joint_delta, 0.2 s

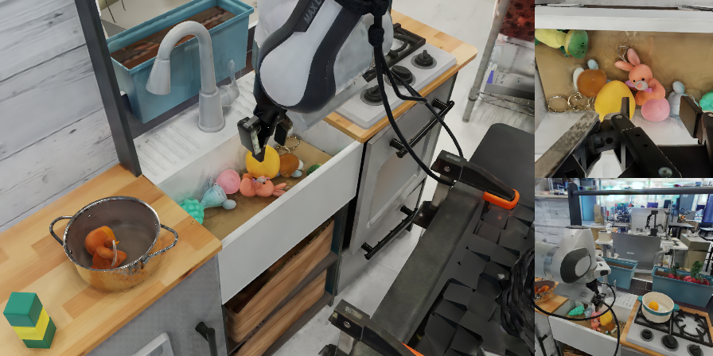R joints -16 61 4 -98 -10 166 2, 639 -120 191, 13 -2 -99, 11 99 -1, 49. Camera 240 422 823, 41 -55 -72, -80 -60 0

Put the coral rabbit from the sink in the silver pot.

R499520500518500502498499
